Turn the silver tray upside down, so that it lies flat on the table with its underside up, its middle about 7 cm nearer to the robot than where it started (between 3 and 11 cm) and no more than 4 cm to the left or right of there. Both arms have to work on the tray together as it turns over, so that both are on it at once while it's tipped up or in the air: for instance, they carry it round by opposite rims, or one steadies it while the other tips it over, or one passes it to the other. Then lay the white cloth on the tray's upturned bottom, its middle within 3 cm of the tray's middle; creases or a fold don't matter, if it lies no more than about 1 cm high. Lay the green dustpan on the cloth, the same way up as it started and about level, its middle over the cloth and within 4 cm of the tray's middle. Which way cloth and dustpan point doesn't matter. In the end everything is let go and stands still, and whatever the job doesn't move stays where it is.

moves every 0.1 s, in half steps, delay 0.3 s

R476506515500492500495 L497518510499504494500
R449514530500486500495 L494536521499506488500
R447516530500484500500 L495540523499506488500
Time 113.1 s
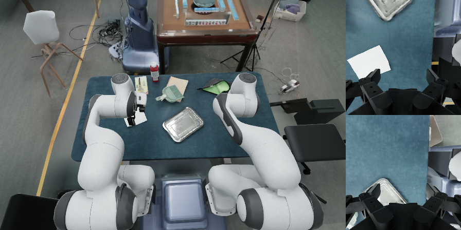C561 R571732378499600497499497400085e570645261 L445732378500600499500499400085e446645260

R432524540498484502495 L495552525496506486500
R425530547496484502495 L499558526494508485500
R416534556496484502500 L503560528494508483500
R433530546494488503500 L504550522494506487500
R429534548494488503495 L504548522494506487500
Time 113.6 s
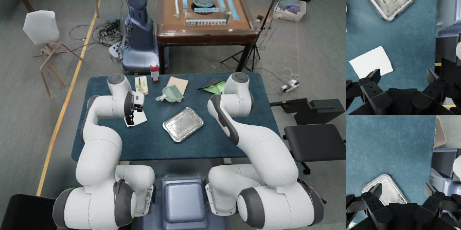C561 R566733380500600500506500400079e571644263 L443734380503600501498501400085e445644262

R427536549494488505495 L505548524494508487500
R418538554496486504500 L503550528496508484500
R432532542496490504500 L503542526496506486500
R429536544494490503495 L503544528496506486500
R427540547494490503495 L503546530494508487500
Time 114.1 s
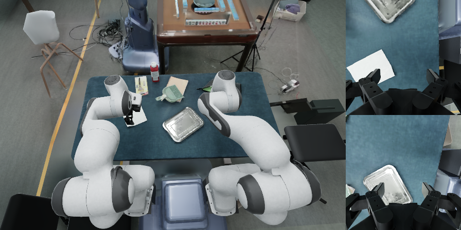C561 R553737388501600500516500401070e570640274 L442742384510599499493499400085e443641271

R417544552496488502495 L502548534494508485500
R430538542496490502500 L501540530494506487500
R428544542496490502494 L500544532494506487500
R427548545496490502495 L500546534496508486500
R421552549496488502500 L500550536496508486500
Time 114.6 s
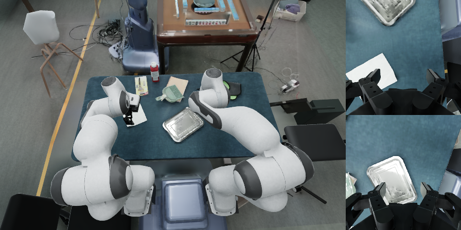C561 R541742395501600500525500403065e568638286 L441748387517599497490499401085e441639278

R436544539496492502500 L499542530497506488500
R436552541496490502495 L500544532495506489500
R434558544496490500495 L498546534496508486500
R429564546496486500500 L498550536496508486500
R442554539496488500500 L497544530497506490500
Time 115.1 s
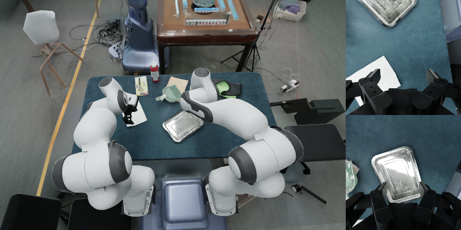C561 R530749402500600500533500406059e566638298 L440754390524597495486499401085e440638288

R444562541498488498495 L496546533495506491500
R448568542500486498495 L498548534497506488500
R443576545500484496500 L496550537496508486500
R454562535500486496500 L495544531497506488500
R454570535498486496500 L495548531495506491500
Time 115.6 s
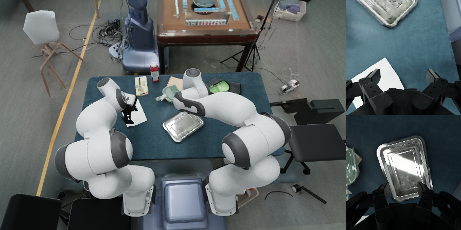C561 R519757407498600499539500408052e562639311 L439760394530595493482499402085e440638298

R456578537500486498500 L496548533495506489500
R454588537500484498500 L498552534496508486500
R463574530500486498500 L497544528497506488500
R467582526500486498500 L497546527495508489500
R473584525500486498500 L497544527495508489500
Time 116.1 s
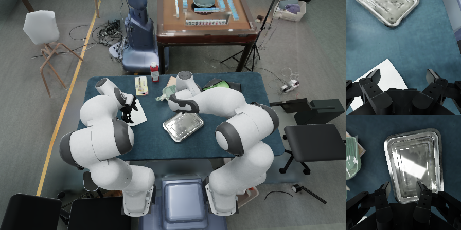C561 R511767412499600500547500412049e559643323 L438766398536593492479500402085e440639308

R474584523500484498500 L497542527494508487500
R478580521500484498500 L497542525495506489500
R484560518500488498500 L496534519495504491500
R488552517500488498500 L496532519495504491500
R494544515502488498500 L498528516495504489500
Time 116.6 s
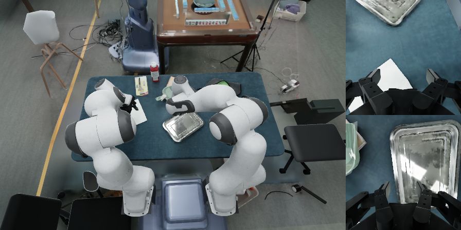C561 R506780415499600499553500415049e555648333 L437772402540591490475500403085e440641318

R495542513502488498500 L498528516495504489500
R497542510502488498500 L496528515495504491500
R497540510502488498500 L496528515495504491500
R497538510502488498500 L498526514497504490500
R497536510502490498500 L500524514497504490500
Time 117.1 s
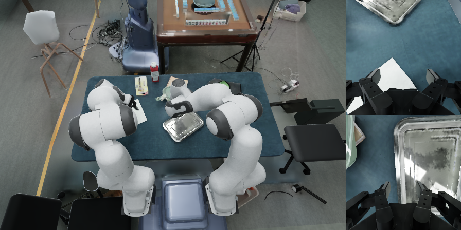C561 R504787416499600499557500418049e554652339 L437775404543589488473500404085e440643324

R499536512500490498500 L499524512497504490500
R499532512500492496500 L501522510497502492500
R499528512502492496500 L501518508497502492500
R499522512502494498500 L503514508497502494500
R499518510502494498500 L503512506497500494500
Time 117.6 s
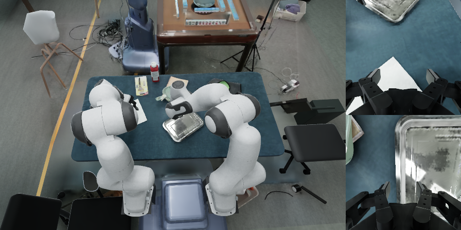C561 R504791416499600499560500420049e553653341 L436778405545588487471500404085e440645329

R499516508 L503510506497500494500
R501516508 L504510504497500494500
R499516508 L502510504
R499512506 L500510504
R498508504 L500506504
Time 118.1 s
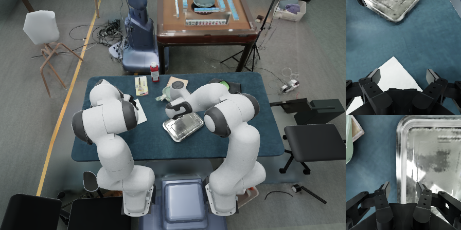C561 R504792417499600500561500421049e553654342 L436779406546588486471500404085e440645330

hold
hold
R502496500 L502496500
R502496498 L502496498
R502496498 L502496498
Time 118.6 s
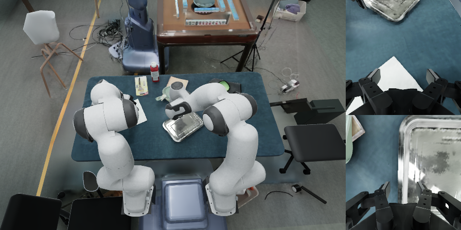C561 R503795418500600500563500422049e552656344 L436781407548587485471500404085e440647333

R502496498 L502496498
R502496498 L502496498
R502496498 L502496498
R502496498 L502496498
R502496498 L502496498
R502496498 L502496498
R502496498 L502496498
R502496498 L500496498
R502496498 L500496496
R502496498 L500498496
R504498496 L502498496
R504500496 L501500494
R504500496 L501502494
R503500494 L501502494
R503500494
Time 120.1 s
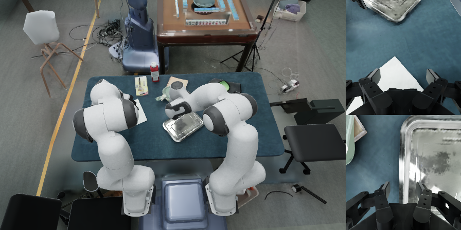C561 R503794418500600500563500422049e552656344 L436780407548587486471500404085e440647333

R504500496
R502500496
hold
hold
hold
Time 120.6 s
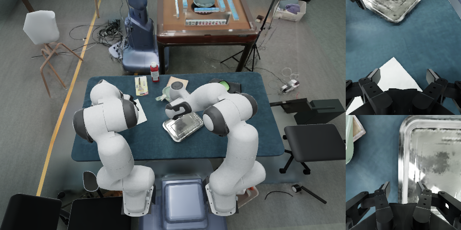C561 R503794418500600500563500422049e552656344 L436780406548586485471500404085e440646332

hold
R498504504
R497510506500504500500
R495514511
R493520513500506500500
R490524515500508500500
R488526517500508500500
R486532518500506500500
R484536518
R482540518
